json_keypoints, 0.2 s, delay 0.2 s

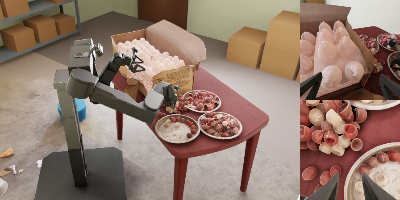R 510 9 82, 25 15 -96, 65 -76 5, 39. L 360 240 264, 93 1 -37, 0 -100 -1, 99. Camera 172 -1542 1217, 11 82 -56, 99 -13 0
{"right": {"points": [479.8, -8.8, 197.2, 490.5, 31.5, 80.9, 528.9, -13.8, 83.9]}, "left": {"points": [248.4, 238.8, 308.7, 360.0, 180.0, 263.6, 359.5, 299.4, 264.5]}}

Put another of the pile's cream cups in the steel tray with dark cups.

{"right": {"points": [511.6, 47.5, 215.5, 527.1, 87.9, 99.7, 563.6, 41.1, 103.5]}}
